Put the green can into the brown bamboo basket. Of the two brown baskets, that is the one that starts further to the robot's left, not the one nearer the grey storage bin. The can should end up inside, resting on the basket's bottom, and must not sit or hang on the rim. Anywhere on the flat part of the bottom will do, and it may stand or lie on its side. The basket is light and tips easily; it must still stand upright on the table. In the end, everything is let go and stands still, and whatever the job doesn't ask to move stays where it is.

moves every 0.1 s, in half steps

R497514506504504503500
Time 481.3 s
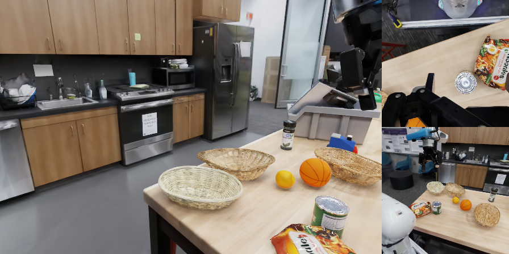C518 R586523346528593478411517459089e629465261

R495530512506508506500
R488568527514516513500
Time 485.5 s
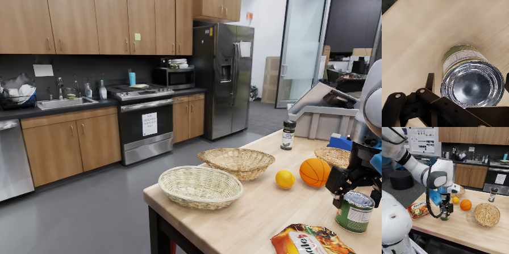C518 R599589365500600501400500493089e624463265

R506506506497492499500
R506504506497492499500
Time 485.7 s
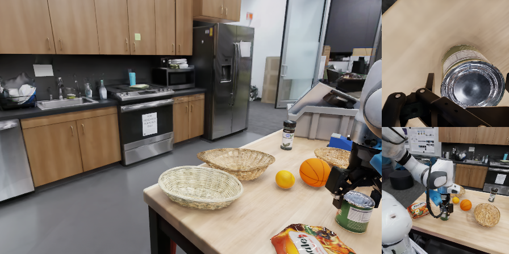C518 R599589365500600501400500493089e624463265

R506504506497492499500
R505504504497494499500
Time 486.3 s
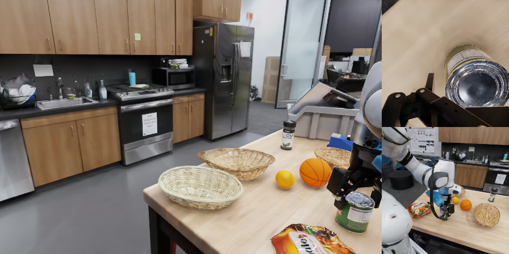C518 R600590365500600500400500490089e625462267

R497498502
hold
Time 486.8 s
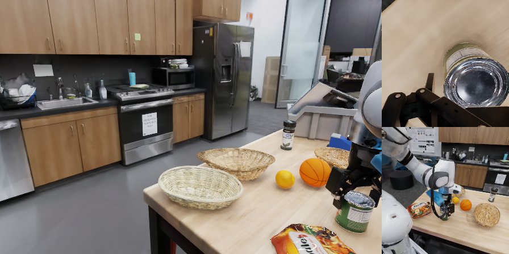C518 R600590365500600500401500490089e625462267

R501498497500502500460
R501498497500502500460
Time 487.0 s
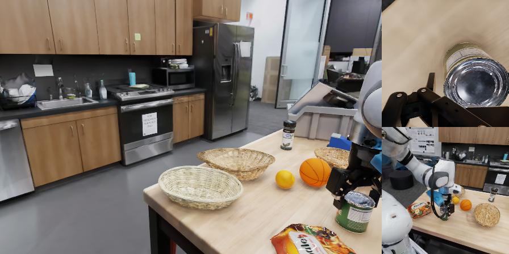C518 R600590365500600500401500490082e625462267

R501498497500502500460
R501498497500502500460
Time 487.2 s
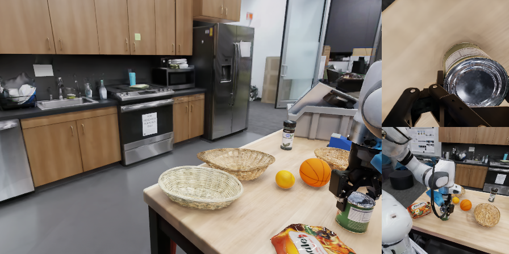C518 R600590365500600500401500490068e625462267

R501498497500502500460
R501498497500502500460
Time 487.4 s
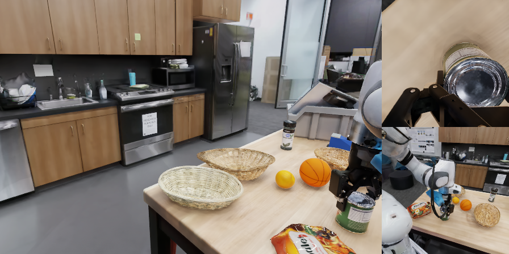C518 R600590365500600500401500490068e625462267

R501498497500502500460
hold
hold
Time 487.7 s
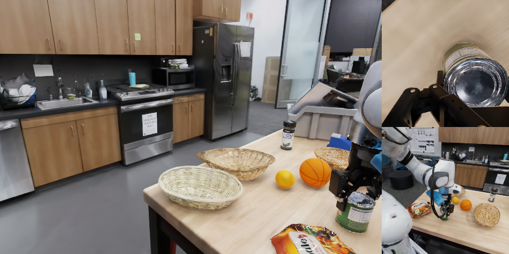C518 R600590365500600500400500490068e625462267

hold
hold
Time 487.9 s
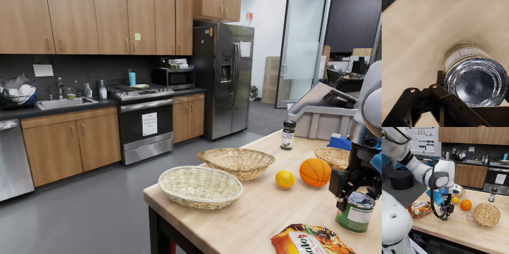C518 R600590365500600500400500491068e625462267

R501486497
R501474497
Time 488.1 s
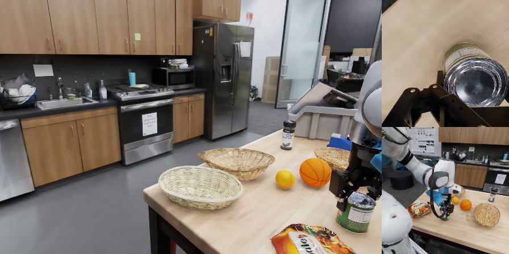C518 R600590365500600499400500491068e625463267

R500440500
R497408504
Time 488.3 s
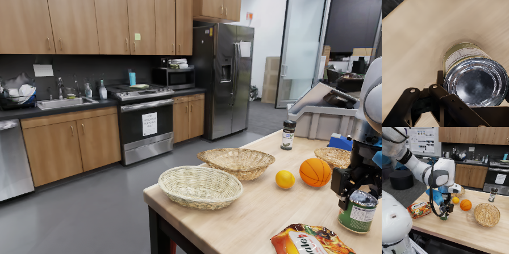C518 R600587364500600498400500491068e626464264

R489368518
R482342526
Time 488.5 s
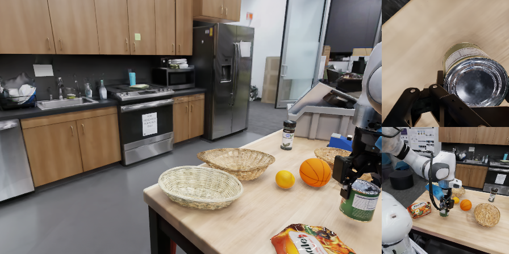C518 R599578365500600498400500491068e627466259

R453354556
R427376582
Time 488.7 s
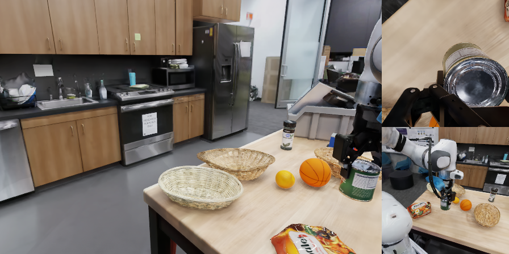C518 R597566368499600501400500491068e628467257

R396426609
R375466625
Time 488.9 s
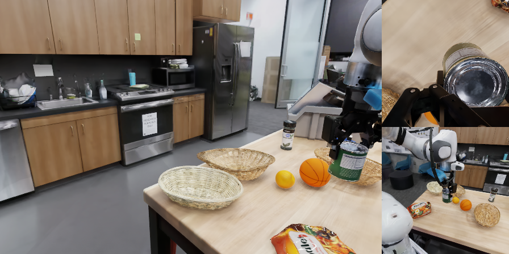C518 R593560373499600504400500491068e627466258

R366498637492498498490
R359514650491498500490
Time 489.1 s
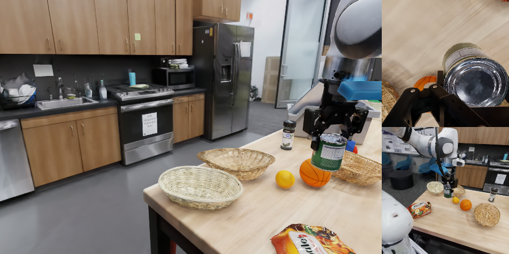C518 R583557382501600503400501491068e623461271

R357518658494498501490
R355518662
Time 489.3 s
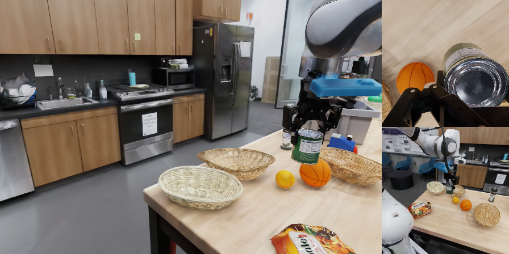C518 R575558392501600501400501491068e618459284

R355516662
R355514662
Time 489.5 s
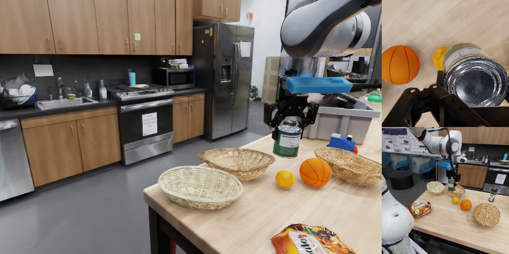C518 R566558401501600501400501491068e614459296

R363522652
R373532645
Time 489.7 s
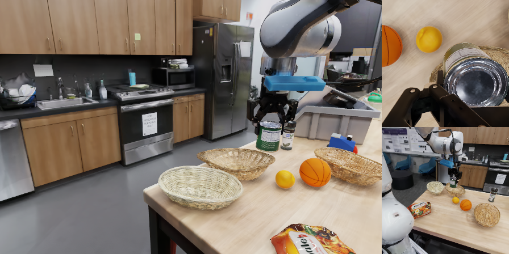C518 R559558409500600501400500491068e610460304

R396548618
R416560595
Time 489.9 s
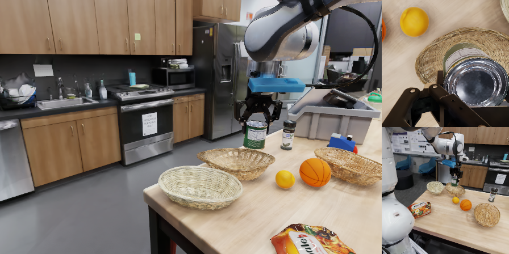C518 R550562419500600501400500491068e605463316

R440558565
R457548547
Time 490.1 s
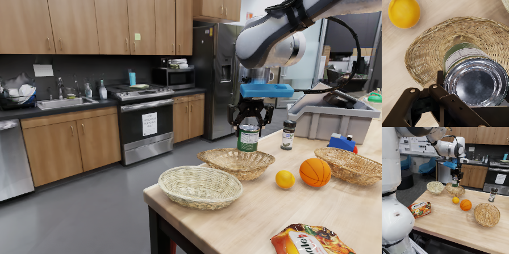C518 R547566423500600500400500491068e603466322

R470530533
R476514523
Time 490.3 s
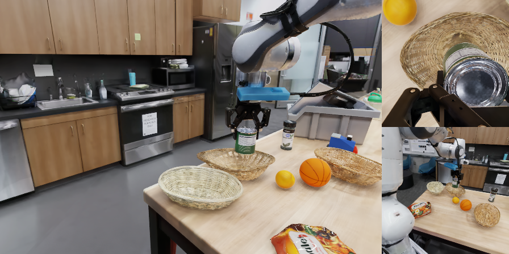C518 R546568424500600499400500491068e602467324

R480506518
R483504514
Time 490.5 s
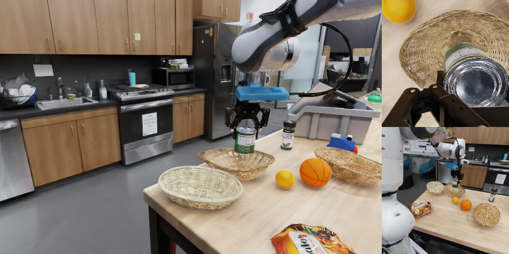C518 R545568425500600499400500491068e602467325

R484506512
R485508511
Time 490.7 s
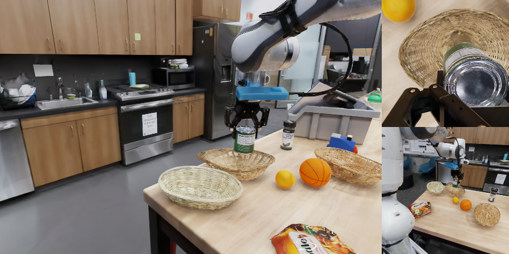C518 R545568425500600500400500491068e601468325

R487508510
R489508509
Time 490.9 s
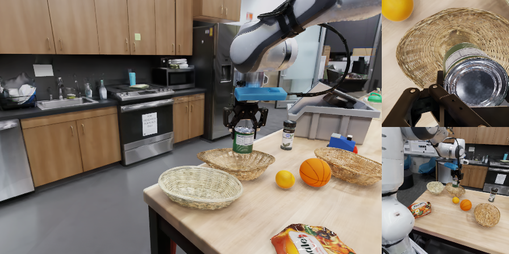C518 R544568425500600500400500490068e601468325

R492506507
R496502505
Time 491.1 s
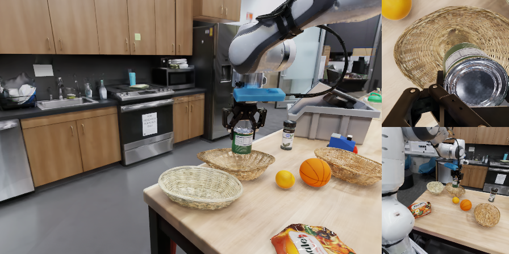C518 R543569426500600500400500490068e601468326

hold
hold
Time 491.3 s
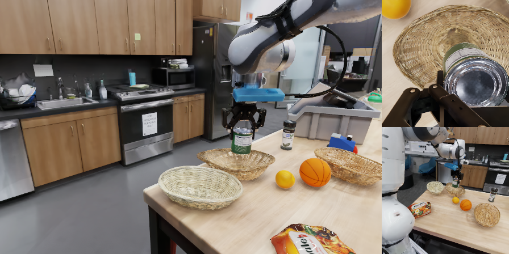C518 R543569426500600500400500490068e601469326

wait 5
R509514492
R517526486
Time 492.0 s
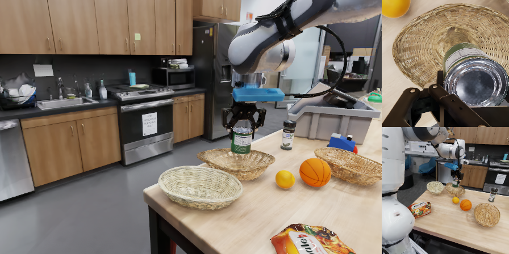C518 R543569427500600500400500490068e601469326

R517558486
R515584487
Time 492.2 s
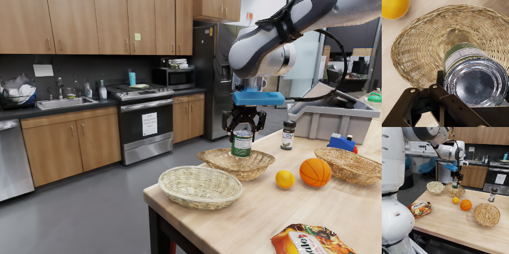C518 R543572426500600500400500490068e600469327

R515596489
R513598495
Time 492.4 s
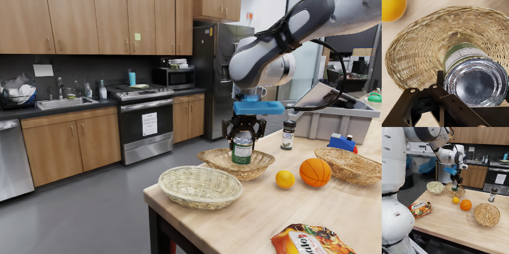C518 R544579425500600500401500490068e600470328

R511578496
R511556499
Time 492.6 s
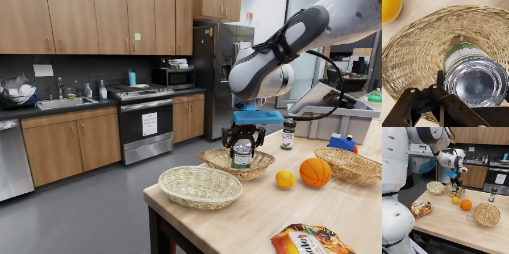C518 R544585425500600500401500490068e599471330

R511530499
R510514497
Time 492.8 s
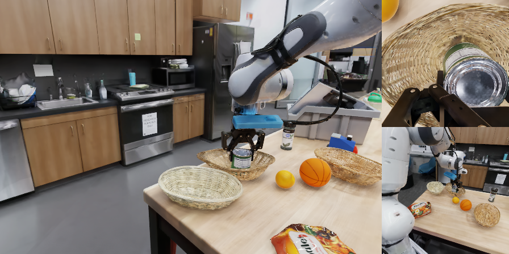C518 R544588425500600500401500490068e599472332

R510504497
R510506497
R510506497
R511506496
R511506496
R509506495
R509506495
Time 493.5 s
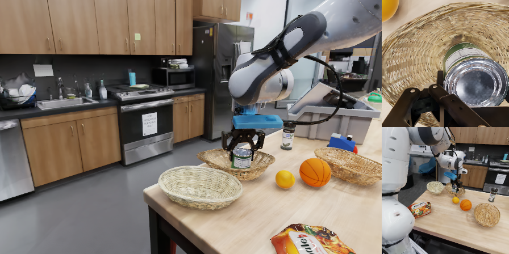C518 R544588425500600500400500490068e599472331

R509506495
R509506495
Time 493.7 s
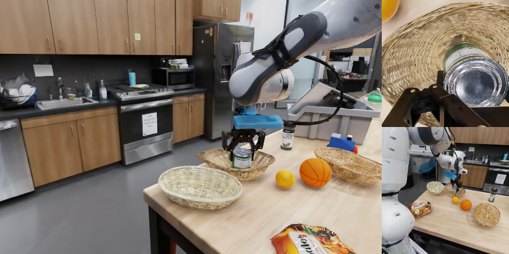C518 R544588425500600501400500490068e599472331

R508506493
R506506494
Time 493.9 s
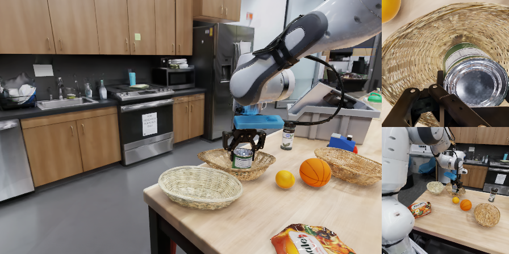C518 R545588425500600501400500491068e599471331

R503506494
R502506495
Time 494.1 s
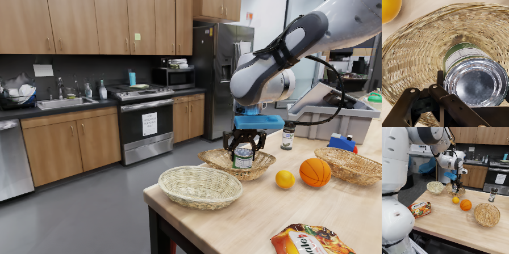C518 R545588425500600501400500491068e599471331

R502506495
R502506495
R500504496
R500504496
R500504496
R500504496
R500504496
R500504496
R500504496
R500504496497500499521
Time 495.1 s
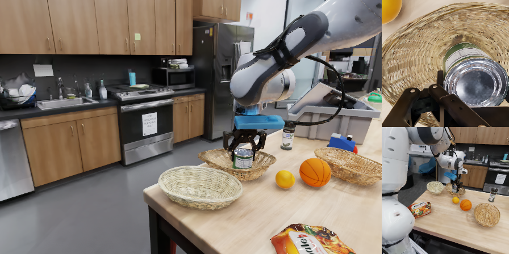C518 R545588425500600501400500491068e599471331

R500504496497500499521
R500504496497500499521
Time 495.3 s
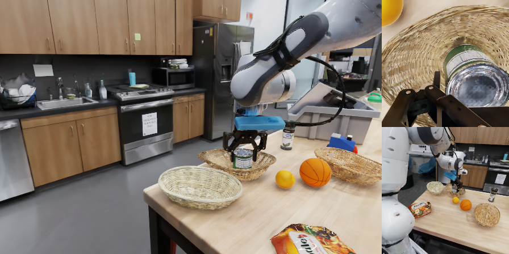C518 R546589424500600500400500491079e599471331

R496500500500500500514
R489490509501498502505
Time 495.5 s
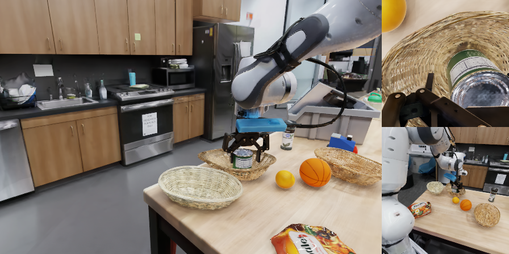C518 R547590423501600499400501491089e599471331

R488486511
R488486511
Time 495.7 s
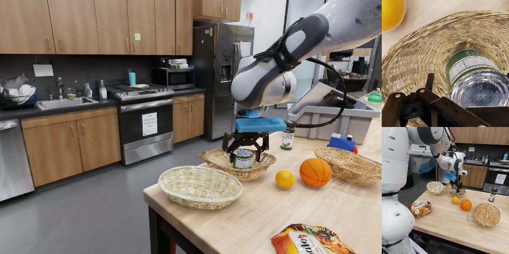C518 R546590424501600499400501491089e599471331

R490488510
R492492507
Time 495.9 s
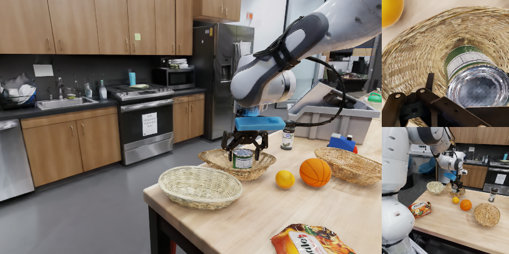C518 R546589425500600500400500491089e599471331

R495496503
hold
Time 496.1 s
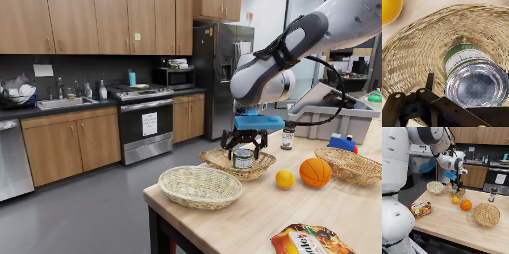C518 R545588425500600501400500491089e599471331

hold
R501488497
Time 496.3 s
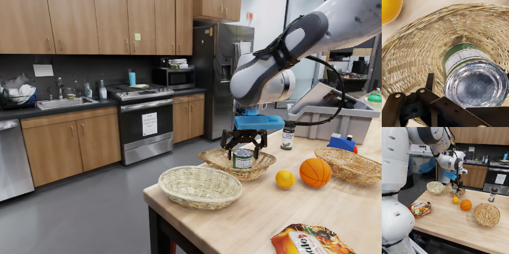C518 R545588425500600501400500490089e599471331

R501472497
R501432497
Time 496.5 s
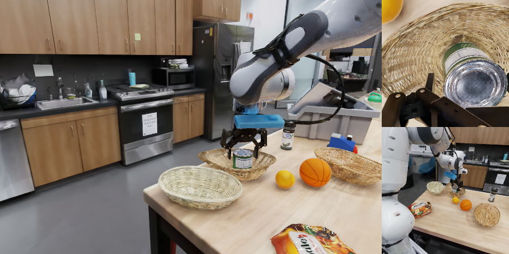C518 R545587425500600500401500490089e599471331

R501398497
R502382495
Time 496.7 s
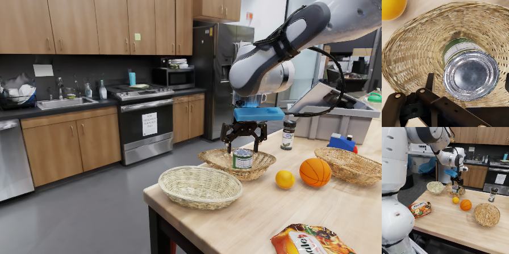C518 R545580426501600500401501490089e600470329

R504380491
R502408487
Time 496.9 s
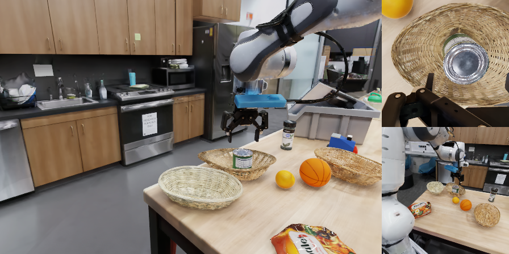C518 R545571426501600501401501490089e601468326

R502434487
R503466489
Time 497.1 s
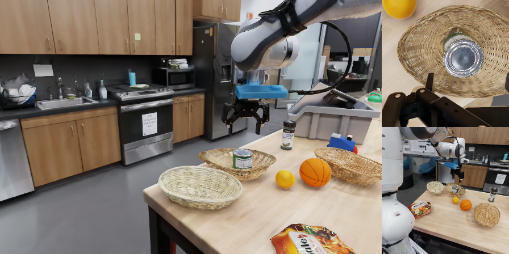C518 R545566426501600501401501490089e601467324

R502486492
R502498492
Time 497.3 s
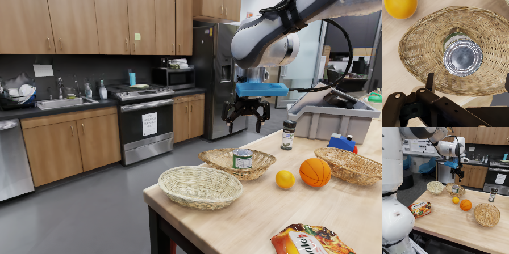C518 R545565426501600501401501490089e602467324

R502500492
R501498493
